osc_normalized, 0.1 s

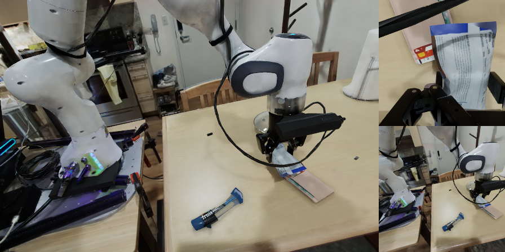R 586 -203 64, 1 -3 -100, -100 5 -1, 61. Camera 304 -588 494, 6 84 -54, 97 -17 -16

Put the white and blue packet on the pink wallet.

[0.038, -0.065, -0.001, 0.003, 0.002, 0.085, 0.54]
